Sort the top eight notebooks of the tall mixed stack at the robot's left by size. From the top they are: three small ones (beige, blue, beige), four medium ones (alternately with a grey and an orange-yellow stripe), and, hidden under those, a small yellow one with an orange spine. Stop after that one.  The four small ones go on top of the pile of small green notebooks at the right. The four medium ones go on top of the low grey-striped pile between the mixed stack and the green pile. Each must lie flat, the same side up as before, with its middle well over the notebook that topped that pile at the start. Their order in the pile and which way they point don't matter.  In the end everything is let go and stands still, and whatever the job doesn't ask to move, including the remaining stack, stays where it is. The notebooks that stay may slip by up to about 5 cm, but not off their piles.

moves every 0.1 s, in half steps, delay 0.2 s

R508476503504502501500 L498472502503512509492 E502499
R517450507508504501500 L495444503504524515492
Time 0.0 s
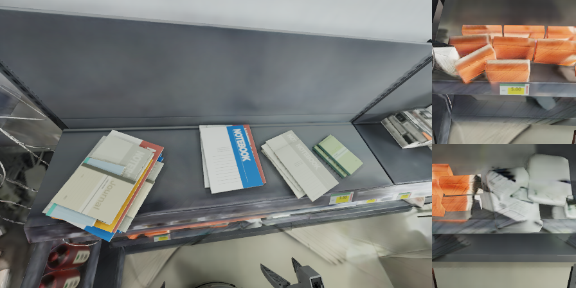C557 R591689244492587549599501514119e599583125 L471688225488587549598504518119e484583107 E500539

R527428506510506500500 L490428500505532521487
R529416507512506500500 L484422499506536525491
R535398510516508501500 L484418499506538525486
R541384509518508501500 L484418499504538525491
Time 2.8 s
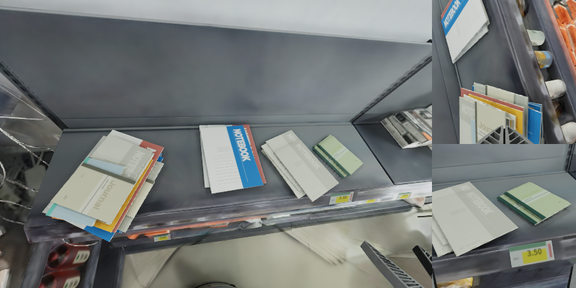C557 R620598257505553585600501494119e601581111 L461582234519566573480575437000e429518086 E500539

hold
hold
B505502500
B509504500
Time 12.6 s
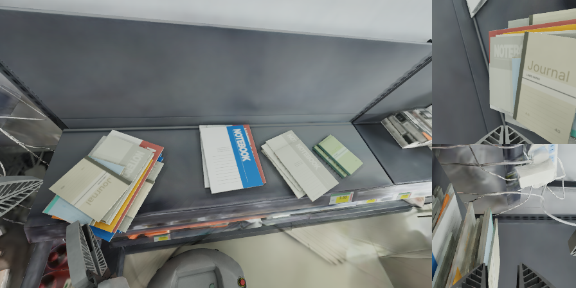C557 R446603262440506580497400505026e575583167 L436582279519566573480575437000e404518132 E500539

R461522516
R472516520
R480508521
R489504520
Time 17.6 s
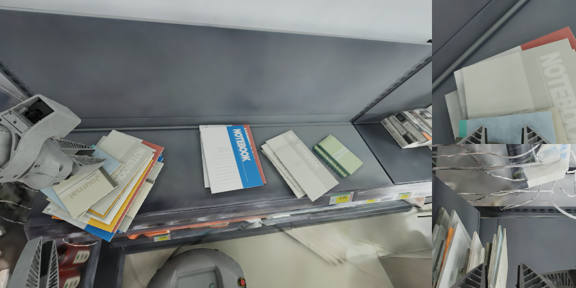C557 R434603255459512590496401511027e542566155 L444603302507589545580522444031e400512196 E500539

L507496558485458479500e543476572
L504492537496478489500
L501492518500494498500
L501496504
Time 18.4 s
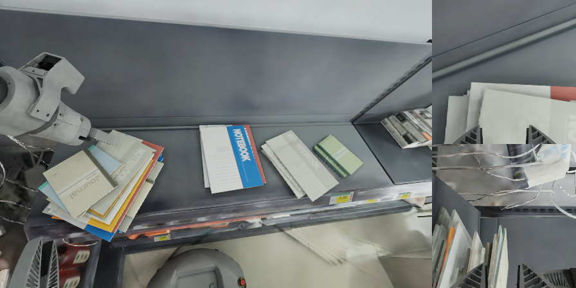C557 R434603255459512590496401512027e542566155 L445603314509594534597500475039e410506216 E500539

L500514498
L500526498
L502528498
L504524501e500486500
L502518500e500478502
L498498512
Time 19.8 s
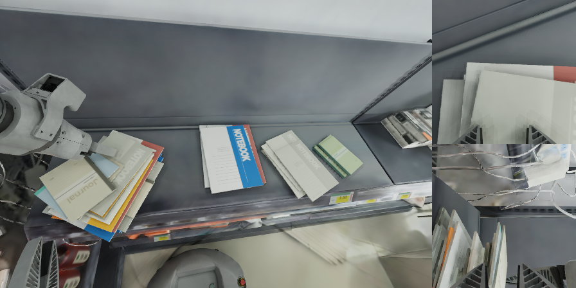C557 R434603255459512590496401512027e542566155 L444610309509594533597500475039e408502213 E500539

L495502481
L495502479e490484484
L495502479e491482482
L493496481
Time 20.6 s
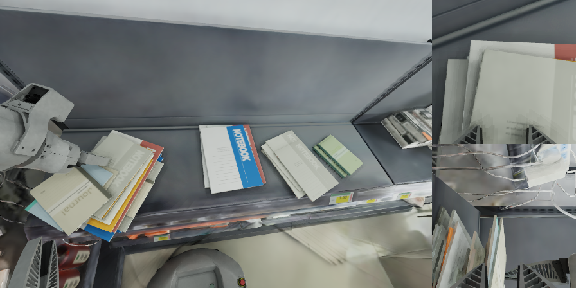C557 R434603255459512590496401512027e542566155 L442610303508594533597500475039e404499207 E500539

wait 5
R498508498 L502486502
R498516498 L503470507
R498520500 L498454502505510507500
R495514503 L494444497510520512500
R498502514 L494456485514528516494
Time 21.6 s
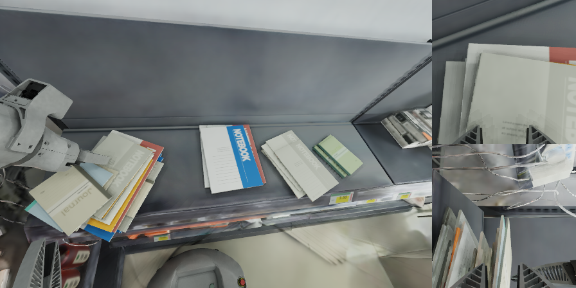C557 R434606254459513590496401513027e541566156 L443606303509594534597500474039e404498206 E500539

R500492524 L491470478515532521494
R500490526 L490478472515534521493e484482451
R498492522 L490482472515534521500e484482447
R500498522 L493472481517534519494
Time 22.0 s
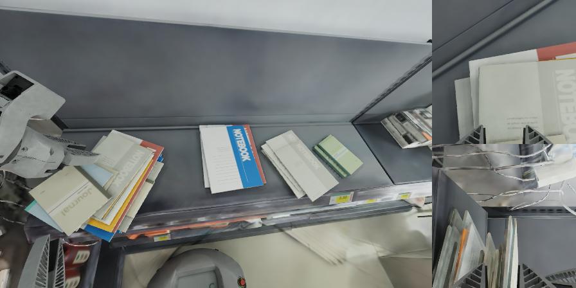C557 R433608257459513590496401512027e541567159 L442599300505591541588515455032e401495199 E500539

R500500524 L493474479517534519500
R500500524 L494480473515534521495
R500498524 L494480473515534521500
R500498522 L496480477511530522494
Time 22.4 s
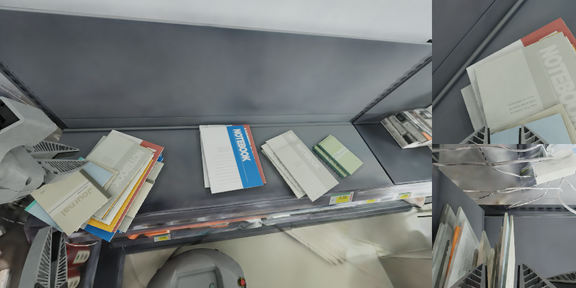C557 R433607260459512590496401512027e541568161 L440595297504587549573531439026e398493189 E500539

R500498514e498498500 L498490486506516513495
R501500508e497496495 L499498494501504504500
L496498501
L495496503
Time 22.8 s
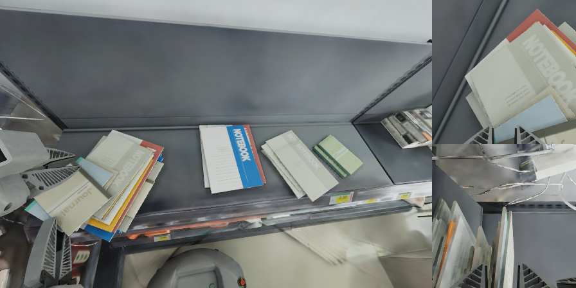C557 R433607264459512591496401512027e540568163 L440592292503584555555545429018e397494180 E500539

L496498501
L496498501
L496498501
L496498501
hold
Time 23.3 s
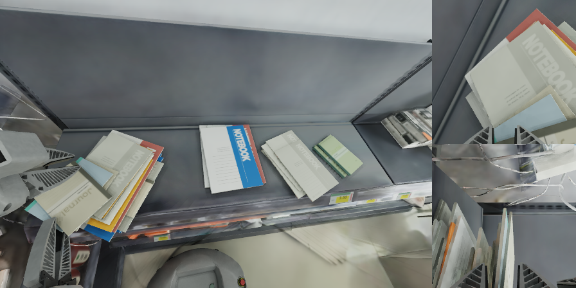C557 R433607264459512590496401512027e540568163 L440592292503584555555545429018e397493180 E500539

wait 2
R499500506504500501500
R498500512508500503500
R495498515512500504500
R497492518512500504500
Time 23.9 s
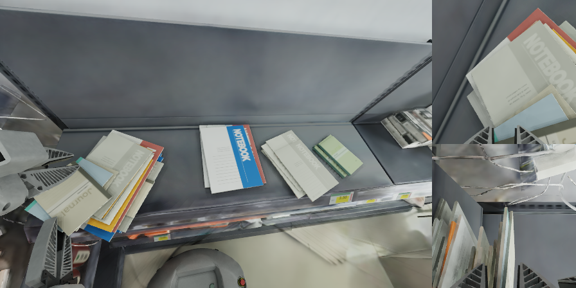C557 R433608265459512591496401511027e540568163 L439592292502584555555545429018e397493180 E500539

R503490519510502502473
R500492510504502501473
R501494506502502500490
R501494504502502500491
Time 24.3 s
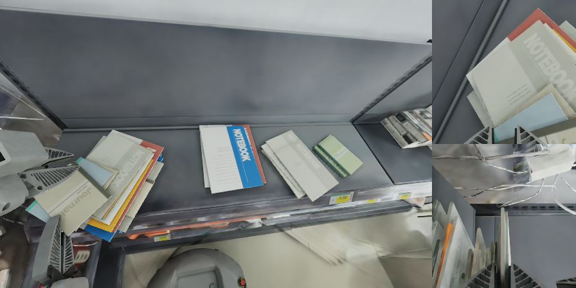C557 R432608266458506590499400506011e540569169 L439592292502584555555545429018e397493180 E500539

R502494502502502500491
R504482503506502501491e499498494
R502470502512500504491e499498494
R516472499508500503491
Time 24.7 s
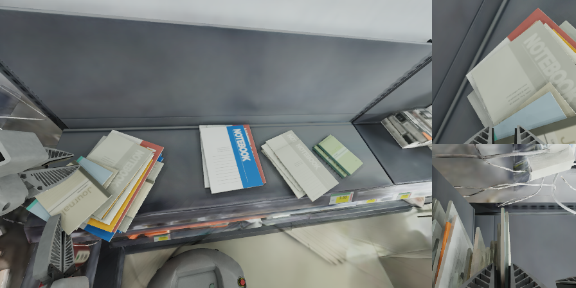C557 R433608267458506591499400506010e540570171 L439592292502584555555545429018e397493180 E500539

R536470502
R541472507
R539480510
R521488505e525514498
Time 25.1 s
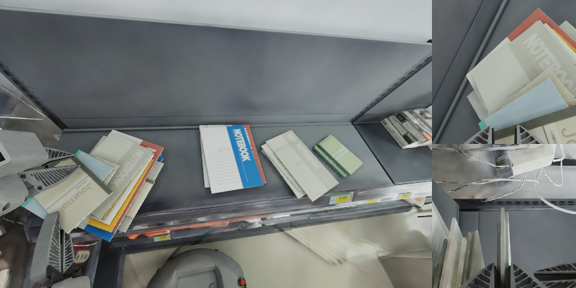C557 R435601267458501591501400501010e545573171 L439592292502584555555545429018e397493180 E500539

R508496501e508504489
R499512492
R497508493
R497506495
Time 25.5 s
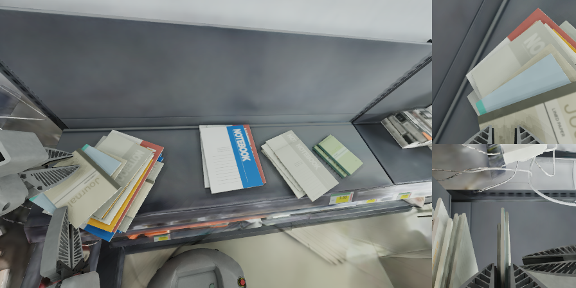C557 R441598269459499591501400500010e550577172 L439592292502584555555545429018e397493180 E500539

R499506496
R497502495
R498500498
hold
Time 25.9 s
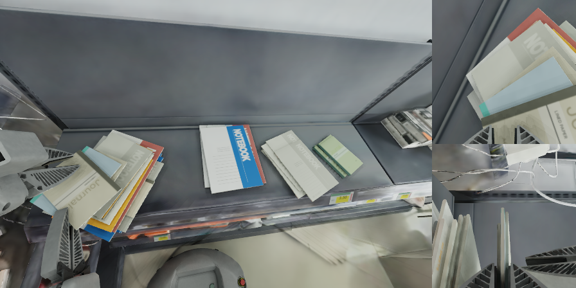C557 R440599268459500591500400500010e550577172 L439592292502584555555545429018e397493180 E500539

hold
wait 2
R527498506
R552498515500504502491
R587496526500506500491e569528501
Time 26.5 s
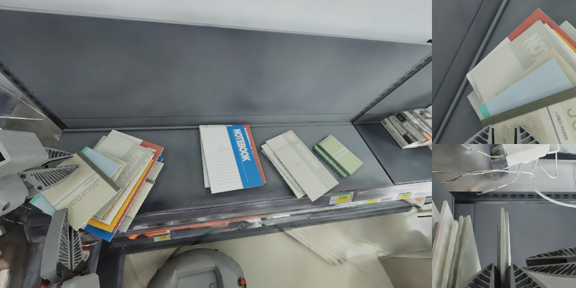C557 R441599268458500591501400501010e552577173 L439592292502584555555545429018e397493180 E500539

R603496529500506498491e584528497
R621506528498508498491
R633504530498508498491
R642500535498510498491
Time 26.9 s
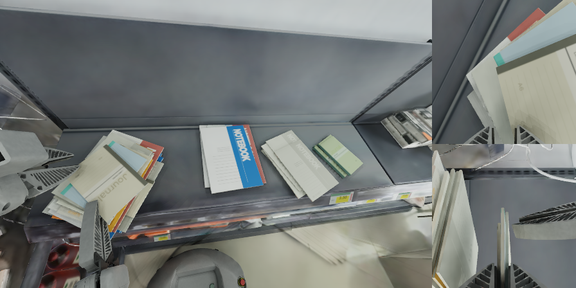C557 R454597272461500592501400500010e563582174 L439592292502584555555545429018e397493180 E500539

R640496537500510498491e605502478
R640494537500508500491e601492462
R634508522496506497491
R634504524496506497491
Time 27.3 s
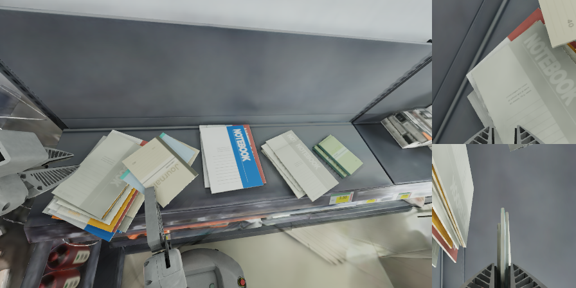C557 R484595281468500595501400500010e586584175 L439592292502584555555545430018e397493180 E500539

R637500530498508498491e591472466
R635498530498508498491e586466455
R629508519496506497491
R630504521496506497491
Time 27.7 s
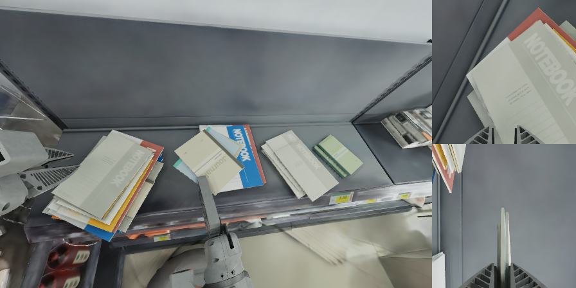C557 R512594288474501596501400501010e605580170 L439592292502584555555545430018e397493180 E500539

R632498525498506498491
R629500527498506498491e579444476
R628502525496504497491e575440476
R623510518494502499491
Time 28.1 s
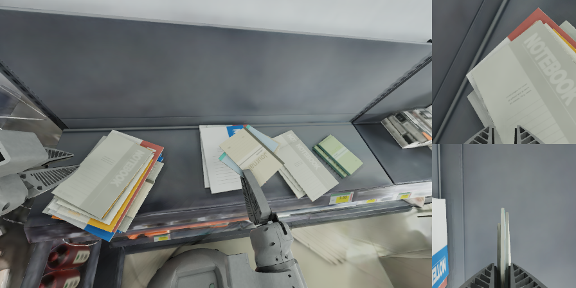C557 R539594295479502598501400503010e622571167 L439592292502584555555545430018e397493180 E500539

R621510518494502497491
R620510520494504497491
R620512521494504497491
R620516521492502497491
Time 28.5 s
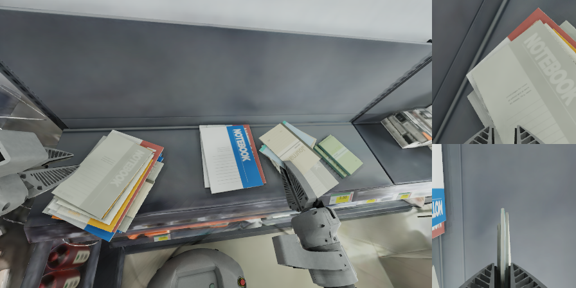C557 R566594302484505599501400505010e636559165 L439592292502584555555545430018e397493180 E500539

R620522520490502496491
R619526517490502496491
R621530518490502498491
R623530518490502498491e510466475
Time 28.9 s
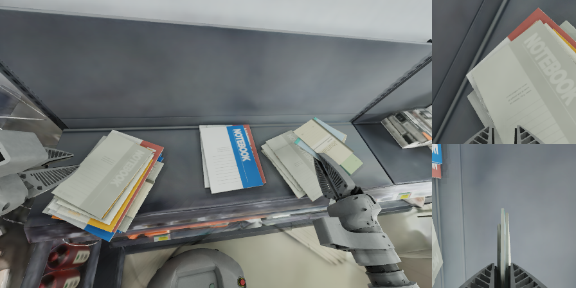C557 R593593310488507599500400507010e646545166 L439592292502584555555545430018e397493180 E500539

R625530518490502498491e502482474
R621534518488504500491
R614534521488504500491
R584544520488502502491
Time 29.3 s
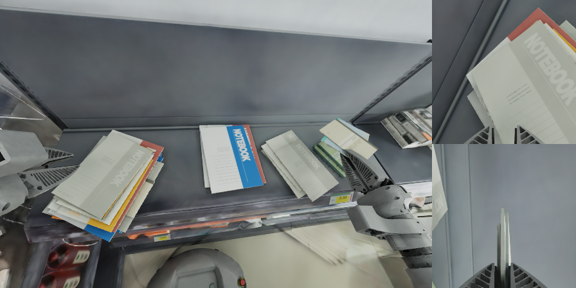C557 R618596316490512599500401512010e648539164 L439592292502584555555545430018e397493180 E500539

R558554519487502504491
R533550520489500504491e493524519
R525542520491498505491e491528517
R516528517495498505491
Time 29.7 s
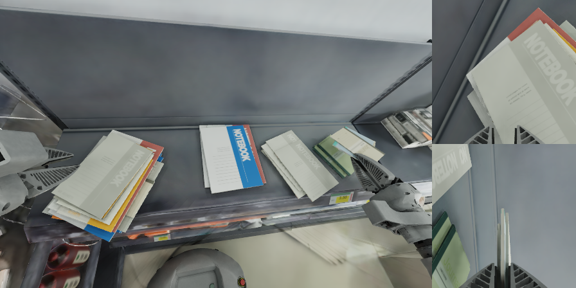C557 R634607319493521597503402522010e649539166 L439592292502584555555545430018e397493180 E500539

R510520514
R503516509
R499510508
R497510506500500500521
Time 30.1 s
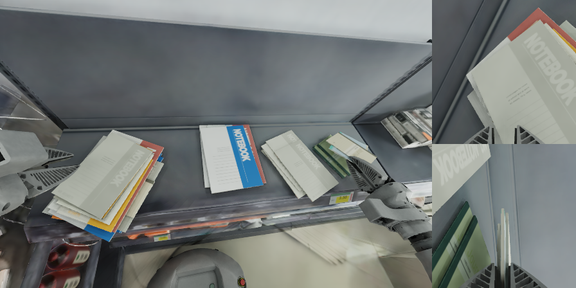C557 R638614321491525596505403525010e647543168 L439592292502584555555545430018e397493180 E500539

R497512504500500500521e488520496
R500514502500500500517e487524496
R500518500
R498510502
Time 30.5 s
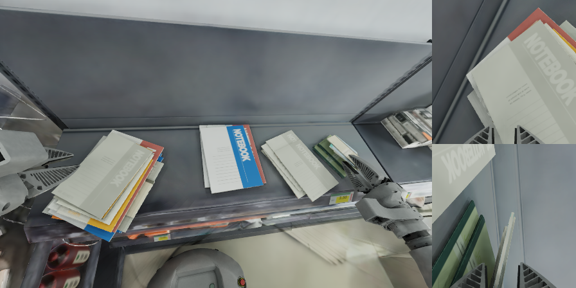C557 R638617322492525597505403525028e646545169 L439592292502584555555545430018e397493180 E500539

R497502504
R496500501
R496500499
R496500499
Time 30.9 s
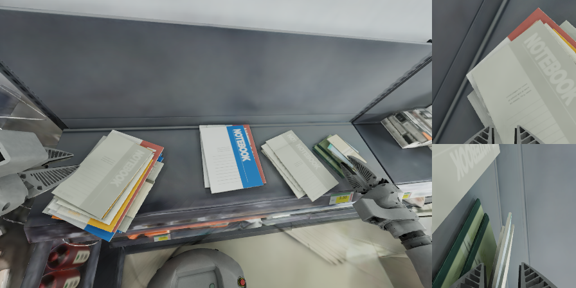C557 R638619322492525597506403525029e645548169 L439592292502584555555545430018e397493180 E500539

R496500499
hold
hold
hold
hold
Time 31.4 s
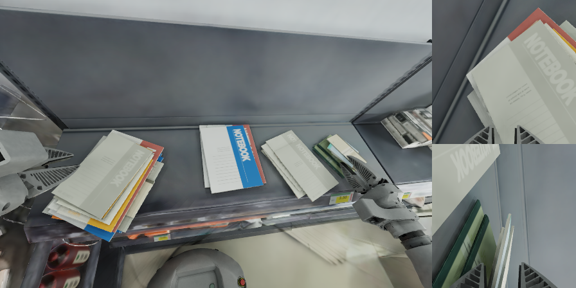C557 R638619322492525597505403525029e645548169 L439592292502583555555545430018e397493180 E500539

L502500502e500500500
L505498507502502500500e500502500
L510496514504504499500e500504502
L517498521505506497500e500508502
L520494528507506497500e499510504
L526500528509508497500e501514506
L531498531509512495500e499518504
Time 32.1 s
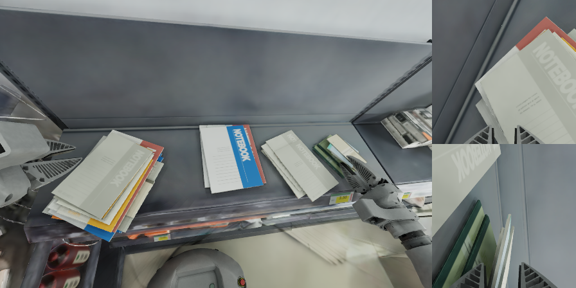C557 R638619322492525596505403525029e645548169 L440589297504581558553548430018e397494180 E500539

L537496534511514496500e499520504
L540502531509514495500e501524506
L544498531511516496500e501526504
L546500528511516496500e500530502
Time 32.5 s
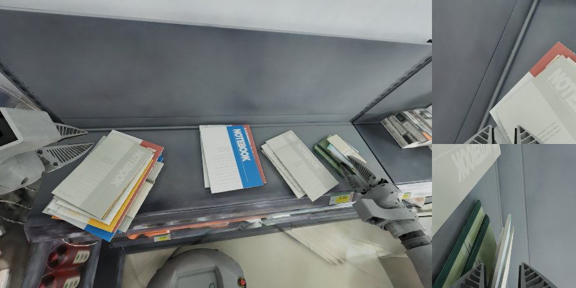C557 R638619322492525596505403525029e645548169 L445586305509575565549553431018e397497181 E500539

L547504522511518496500e500532498
L548504518511518496500e501534496
L545506511511518496500e501534492
L543506507511520498500e502536488
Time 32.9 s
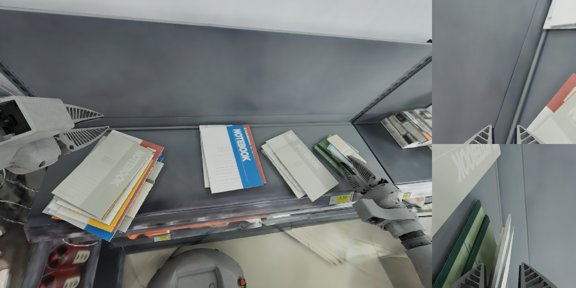C557 R638619322492525596505403525029e645548169 L453581314518567572542561432018e397503181 E500539

L538510500508520499500e501536484
L534512493508518499500e501536480
L525514486508518501500e502534474
L518522479507518505500e501532470
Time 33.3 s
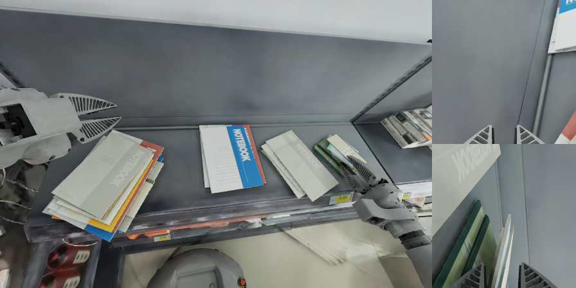C557 R638619322492525596505403525029e645548169 L459577318526560575534567434018e397508179 E500539

L510528473505516507500e501530468
L503530466503516507500e502526464
L494532463503516509500e502522460
L487542457500514512500e503518458
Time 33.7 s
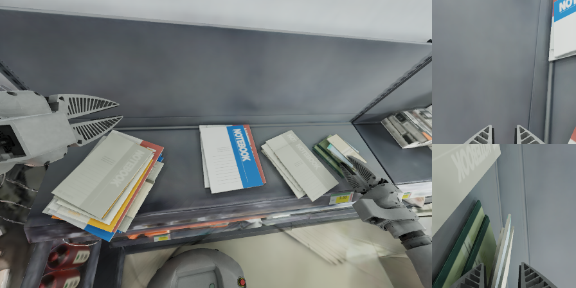C557 R638619322492525596505403525029e645548169 L461574317533554577522575438018e397514172 E500539

L479546452500512514500e503514458
L472546451497512516500e503510456
L467554444495510515500e503506458
L462550445495510517500e503500458
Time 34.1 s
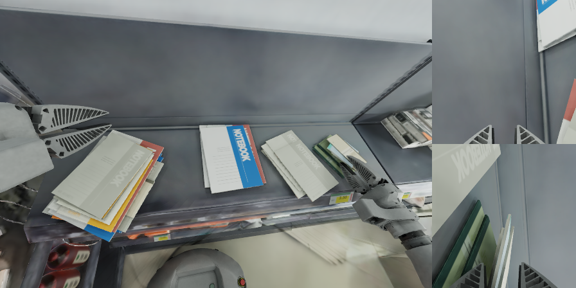C557 R638619322492525596505403525029e645548169 L456577311534554577508580440018e398517164 E500539

L461558441491510519500e502496460
L459552443491508519500e504494464
L456548444491508517500e504492464
L458550445491508517500e503490468
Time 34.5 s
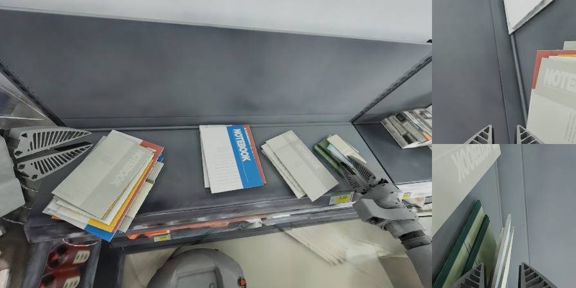C557 R638619322492525596505403525029e645548169 L446583302531560574493579439018e398516156 E500539

L460546449492506515500e503488472
L465540452490506513500e502488476
L469534456492504513500e503490480
L473526465494504511500e503490484
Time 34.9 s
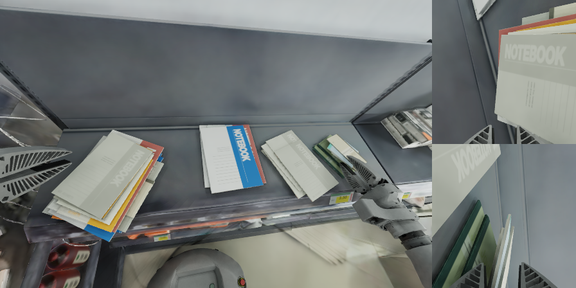C557 R638619322492525596505403525029e645548169 L437589294526566570481575437018e399514150 E500539

L484524471493504507500e502494490
L491516482495502503500e501496494
L497506491e501498496
L501504494
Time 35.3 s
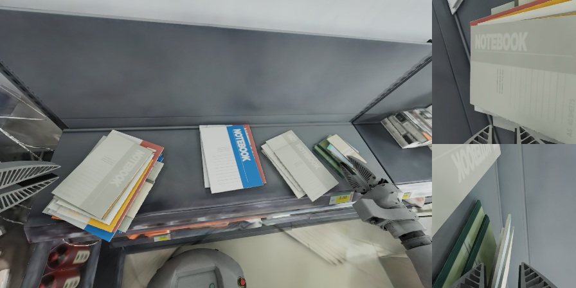C557 R638619322492525596505403525029e645548169 L432593288523570567475571434018e399512148 E500539

L503502496
hold
hold
hold
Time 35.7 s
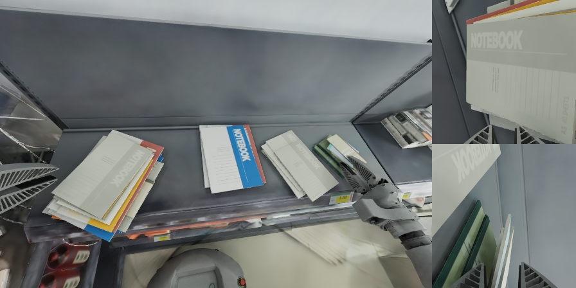C557 R638619322492525596505403525029e645548169 L431594287523571567475571434018e399512147 E500539

R501500484 L502500500500502500482
R501500466 L502500500500500500482
R503504454
R506508448
R507508446 Le501520494
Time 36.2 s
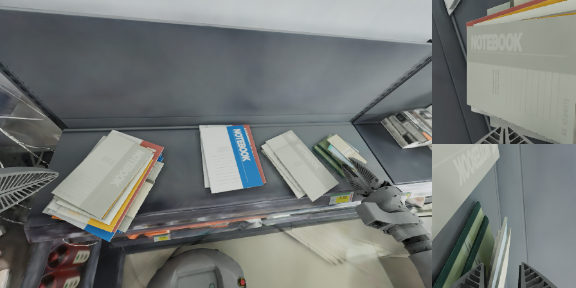C557 R638618318491524597505403525029e645546167 L432594287523571567474571434000e399512147 E500539

R507508444 Le501526494
R498488447 L501488506
R490470448
R475450443 L502502498
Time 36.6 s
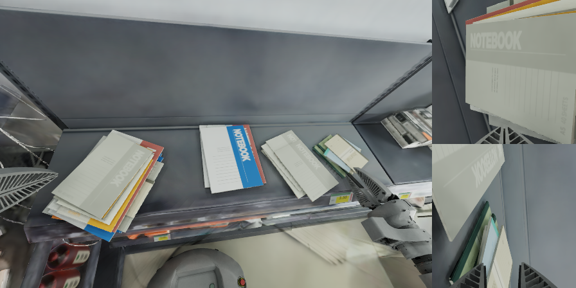C557 R638618310491524597505403525029e646543161 L431594287522571567475571434000e399514147 E500539

R463436441 L502502498
R430448442496494499500 Le503526494
R405462446498488498500 Le503528494
R387480461500484498500 L499490506
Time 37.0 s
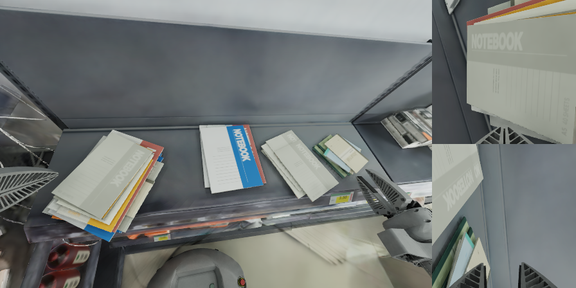C557 R630603301490523597505403524029e647533150 L432595287523571567475570434000e400515147 E500539

R375494474502480500500
R366500478502478500500e501512508
R365492484504478499500e502516514
R366488488504478499500 Le503526496
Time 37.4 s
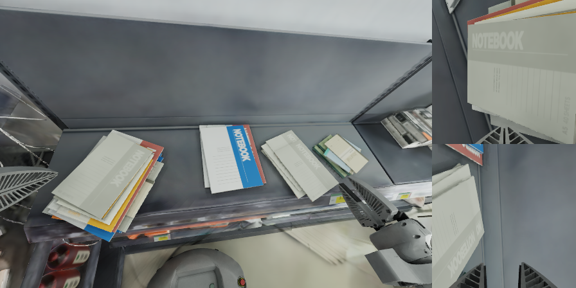C557 R605600293477523595501403524029e647529147 L432594288523571567475571434000e400518146 E500539

R364488490504478499500 Le503526496
R362490488504478499500 L502504514
R362486490506478499500 L505522521
R364484492506478499500 L499528530
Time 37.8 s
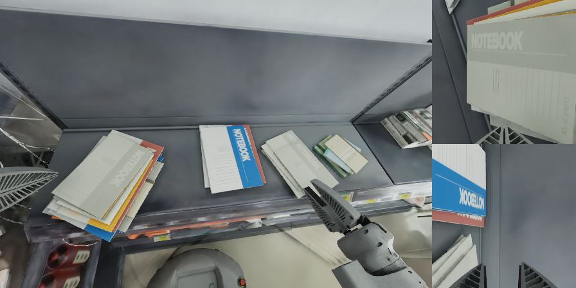C557 R577599289462522590496403522029e648532152 L432594288523571567475571434000e400520146 E500539

R365480496508478499500e491552543 L497526534e496512536
R364478500508478499500e479568531 L499526534e499522534
R368474505510480502500 L497516542
R365474507510480502500 L495514542
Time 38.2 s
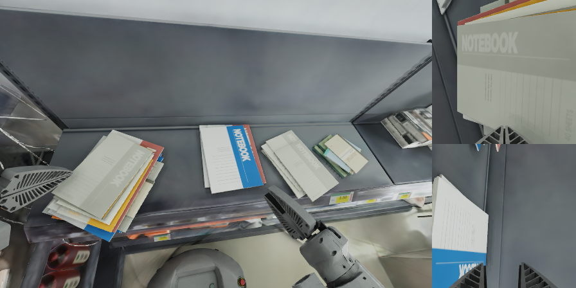C557 R548600283448521582492402520029e647539161 L434602292524571566474570433000e399520153 E500539

R365478507508480501500 L494518536e501534529
R363484506508482501500 L496516528e506552513
R364494504508482501500 L502508523
R364498504508482501500 L502510512
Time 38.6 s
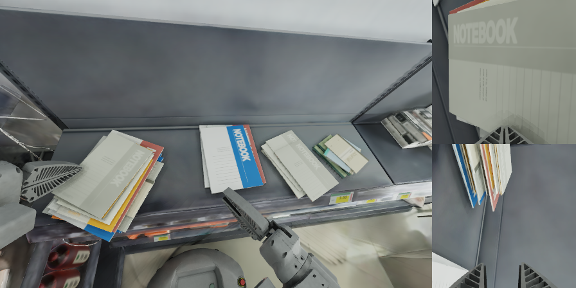C557 R520600280436519574488402516029e639555166 L434607298522571566474570433000e399523159 E500539

R364502502506484499500 L501514506e506534501
R372506502506486501500 L502514502e509538497
R380504503506486501500 L506516501
R400508502504488501500 L506516501
